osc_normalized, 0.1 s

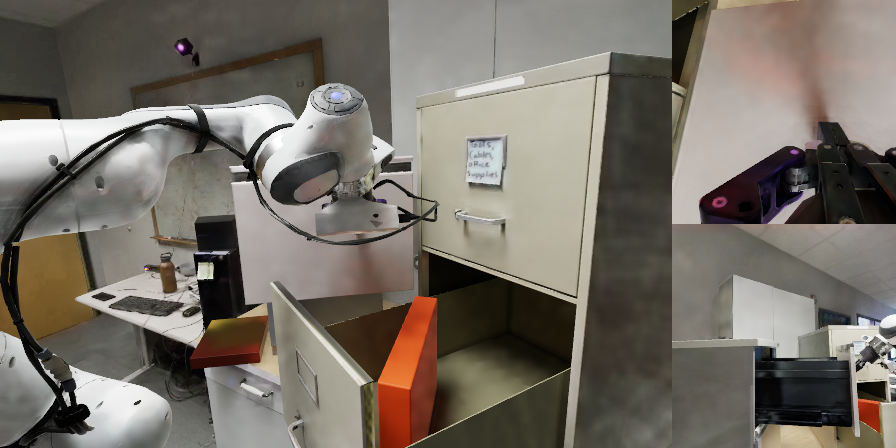R 466 -195 506, 66 33 -67, -47 88 -3, 0. Camera -173 -577 675, 81 55 -21, 55 -83 -6

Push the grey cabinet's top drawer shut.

[0.070, 0.056, -0.001, 0.010, -0.014, 0.013, 1.00]
